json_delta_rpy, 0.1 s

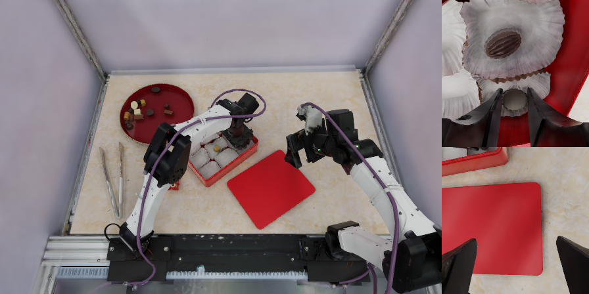R 265 -197 167, 53 46 -71, 54 -83 -14, 88. L 370 -32 33, 25 -6 -97, 61 -76 21, 28. Camera -158 16 959, 49 3 -87, 1 -100 -3

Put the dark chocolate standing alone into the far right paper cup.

{"right": {"grip": 1.00}, "left": {"position": {"x": 0.6, "y": 0.2, "z": 0.2}, "grip": 0.19}}
